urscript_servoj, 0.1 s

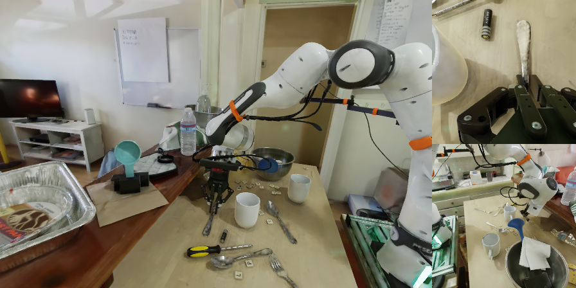R joints -8 34 -5 -107 42 123 44, 591 -24 21, -3 54 -84, 100 6 0, 17. Camera 411 593 516, 27 -90 -34, -96 -29 3
servoj([-0.1444, 0.6018, -0.0908, -1.8688, 0.7382, 2.1468, 0.7662])
rq_move(205)

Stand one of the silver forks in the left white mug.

rq_move(255)
